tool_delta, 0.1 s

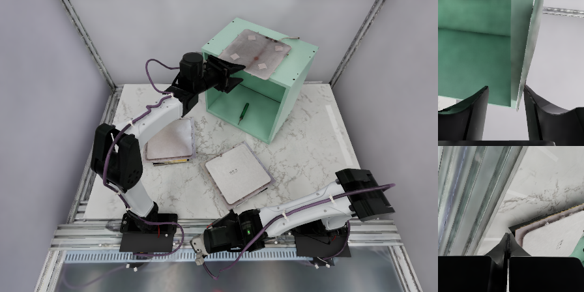R 22 765 166, -37 88 32, -45 -46 76, 0. L 69 506 588, 72 16 68, 9 -99 13, 43. Camera 838, 0 86 51, 100 0 0

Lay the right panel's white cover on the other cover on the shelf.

R500500500 L496512465493500504501
